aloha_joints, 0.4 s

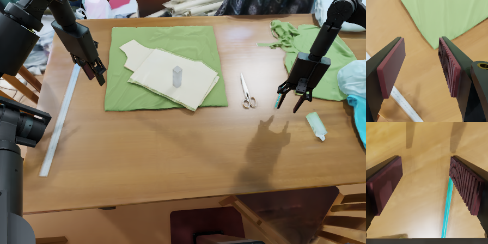R joints -25 53 40 -65 84 101 -109, 462 -251 46, -26 1 -97, 43 90 -11, 52. L joints 27 53 -66 -70 -61 113 -3, 559 459 142, 1 1 -100, -56 -83 -2, 38. Camera 74 215 755, 44 -7 -90, -7 -100 4
[0.477, 0.920, -1.145, -1.221, -1.073, 1.964, -0.059, 0.44, -0.444, 0.926, 0.702, -1.141, 1.467, 1.771, -1.911, 0.61]

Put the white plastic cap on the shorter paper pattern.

[0.477, 0.920, -1.145, -1.221, -1.073, 1.964, -0.059, 0.47, -0.530, 0.835, 0.750, -1.187, 1.514, 1.879, -2.277, 0.63]
